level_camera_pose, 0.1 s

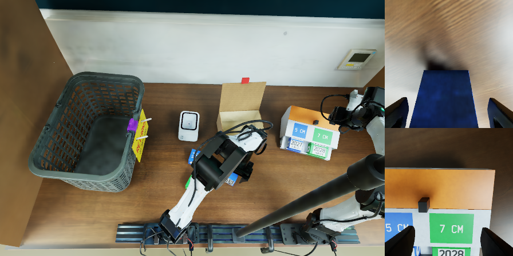R 610 724 516, 15 82 55, 97 0 -26, 59. L 206 902 342, -12 97 -22, 87 0 -49, 71. Camera 940, 3 84 54, 100 -4 0
R652681379515582555597500474059 L551725335488597478587500451071

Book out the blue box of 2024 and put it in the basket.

R652681379515582555597500474060 L550727334487597478587500451061
